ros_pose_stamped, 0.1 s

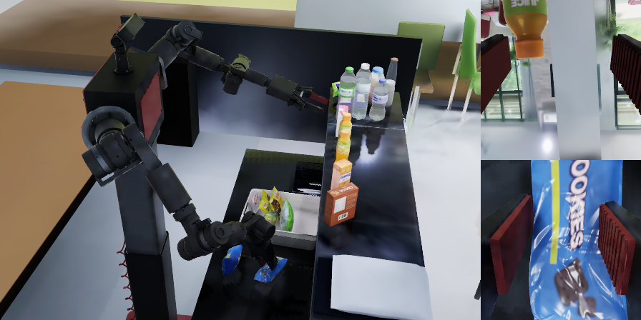R 447 -133 41, 19 32 -93, 87 -50 0, 38. L 620 198 572, 94 -23 -26, 26 96 7, 63. Camera 488 -1562 1513, -8 82 -56, 99 10 0
right_pose: {position: {x: 0.4474, y: -0.1332, z: 0.0412}, orientation: {x: -0.850, y: -0.492, z: -0.165, w: 0.094}}
right_gripper: {position: 0.0381}
left_pose: {position: {x: 0.6203, y: 0.1984, z: 0.5716}, orientation: {x: 0.126, y: 0.785, z: -0.052, w: 0.604}}
left_gripper: {position: 0.0630}

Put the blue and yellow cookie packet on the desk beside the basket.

right_pose: {position: {x: 0.4473, y: -0.1332, z: 0.0363}, orientation: {x: -0.850, y: -0.491, z: -0.164, w: 0.095}}
right_gripper: {position: 0.0375}
left_pose: {position: {x: 0.6203, y: 0.1984, z: 0.5717}, orientation: {x: 0.127, y: 0.786, z: -0.052, w: 0.603}}
left_gripper: {position: 0.0644}
